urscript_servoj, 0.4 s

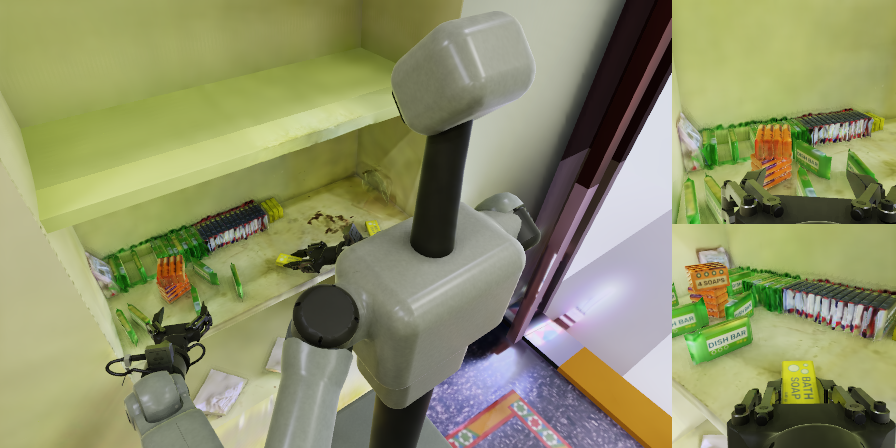R joints -31 44 -40 130 60 -24 41, 429 61 33, 70 57 -43, 63 -78 0, 37. L joints 134 -47 -87 -127 -57 4 27, 355 369 125, 89 -37 -27, -39 -92 0, 89. Camera -353 424 926, 62 -42 -66, -55 -83 0
servoj([-0.5361, 0.7655, -0.7060, 2.2639, 1.0527, -0.4181, 0.7183]) # right
rq_move(149) # right
servoj([2.3315, -0.8192, -1.5195, -2.2086, -0.9897, 0.0767, 0.4630]) # left
rq_move(1) # left

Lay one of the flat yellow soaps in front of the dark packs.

servoj([-0.5292, 0.7631, -0.7470, 2.2352, 1.0331, -0.3804, 0.7075]) # right
rq_move(255) # right
rq_move(0) # left
